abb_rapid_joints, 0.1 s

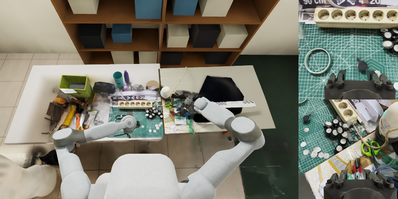R joints 48 41 -123 83 76 -11 -31, 534 -276 96, 20 37 -91, 88 -48 -1, 38. L joints 2 -57 57 -101 -128 16 -76, 455 54 68, 33 -2 -94, 2 -100 2, 51. Camera 59 -45 1292, 44 -2 -90, -1 -100 1
T_ROB_R: MoveAbsJ [48.3,40.6,-122.7,83.2,75.8,-11.5,-30.8], vmax, fine, tool0;
T_ROB_R: g_MoveTo 37.9;
T_ROB_L: MoveAbsJ [1.9,-57.2,57.4,-101.1,-128.3,16.3,-75.7], vmax, fine, tool0;
T_ROB_L: g_MoveTo 51.2;

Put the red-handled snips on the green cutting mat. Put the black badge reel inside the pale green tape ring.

T_ROB_R: MoveAbsJ [48.4,40.3,-123.0,83.0,75.9,-11.9,-30.6], vmax, fine, tool0;
T_ROB_R: g_MoveTo 39.3;
T_ROB_L: MoveAbsJ [1.7,-58.9,57.5,-100.1,-129.5,13.8,-77.9], vmax, fine, tool0;
T_ROB_L: g_MoveTo 51.6;
